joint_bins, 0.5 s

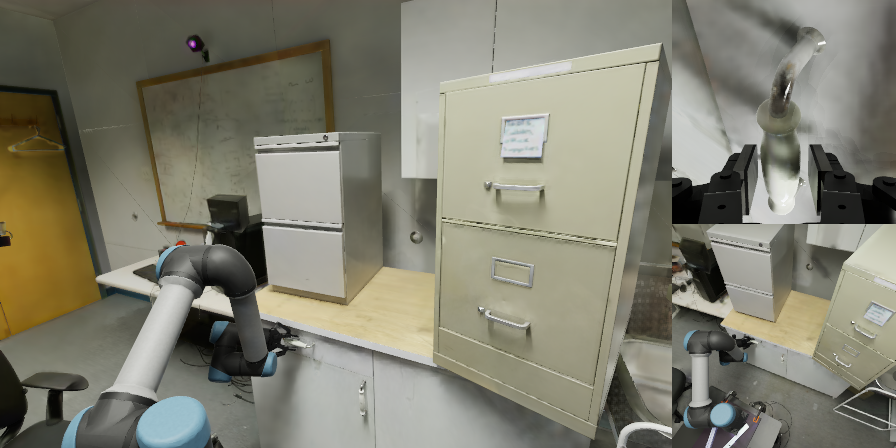R joints -154 -32 111 -212 -146 -69, 575 204 -84, 71 -58 -40, 50 2 87, 29. Camera -253 -547 645, 82 52 -24, 53 -85 -5

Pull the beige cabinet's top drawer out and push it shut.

127 75 168 139 126 128 86
